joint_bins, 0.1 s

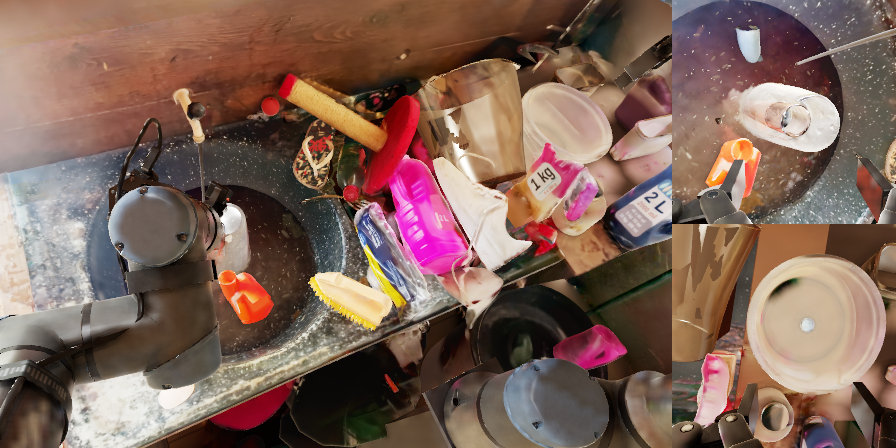R joints -125 -96 -89 -76 93 -46, 403 -733 481, 16 -6 -99, 16 -98 9, 64. L joints -100 -89 -134 -23 79 -54, 438 39 295, 36 -26 -89, 58 -69 44, 77. Camera 105 131 982, 35 -37 -86, -42 -88 21

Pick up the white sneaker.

128 128 128 128 128 128 186 128 136 125 131 124 148 226
